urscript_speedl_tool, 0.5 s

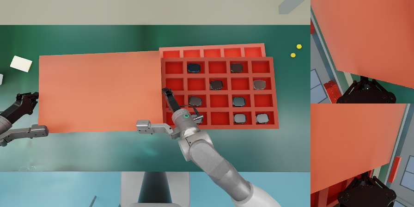R 33 630 121, -28 64 71, -26 -77 59, 0. L -441 632 106, 26 65 72, -24 76 -60, 0. Camera 735, 0 99 11, 100 0 0

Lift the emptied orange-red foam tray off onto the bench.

speedl(in_tool([0.054, 0.013, 0.017, 0.00, 0.00, 0.00]), a=5) # right
rq_move(255) # right
speedl(in_tool([-0.055, 0.016, -0.017, 0.00, 0.00, 0.00]), a=5) # left
rq_move(255) # left
